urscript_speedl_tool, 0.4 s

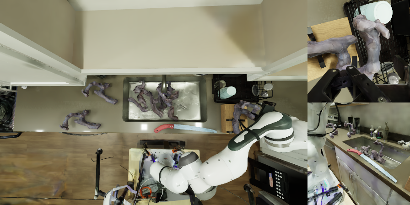R 574 853 42, -3 92 40, 25 -38 89, 60. Camera 1150, -6 99 10, 100 6 0

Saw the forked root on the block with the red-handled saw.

speedl(in_tool([0.021, -0.024, -0.016, 0.03, 0.02, 0.00]), a=5)
rq_move(80)
